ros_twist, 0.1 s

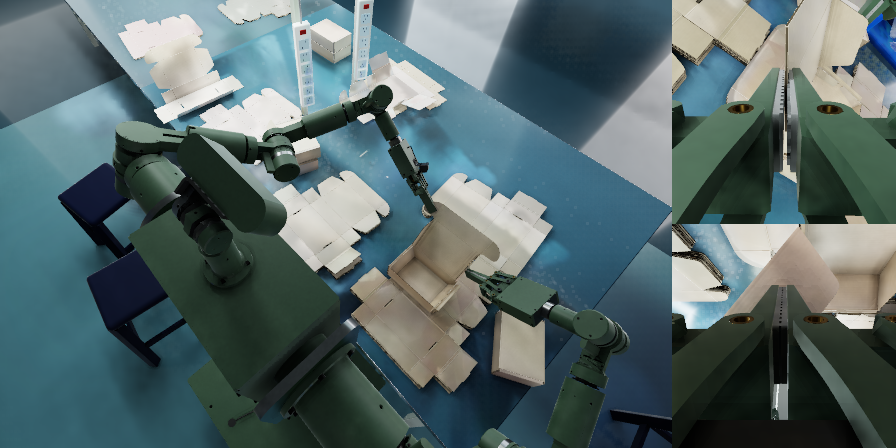R 508 -240 141, 12 78 -61, -99 10 -7, 0. L 572 -31 188, -5 -81 -58, -77 -33 54, 1. Camera -30 -261 1033, 36 38 -85, 73 -68 0

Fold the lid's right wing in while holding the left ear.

right_twist: {linear: {x: -0.006, y: -0.070, z: 0.061}, angular: {x: 0.00, y: 0.00, z: 0.00}}
right_gripper: {position: 0.000}
left_twist: {linear: {x: 0.000, y: 0.000, z: 0.000}, angular: {x: 0.00, y: 0.00, z: 0.00}}
left_gripper: {position: 0.000}
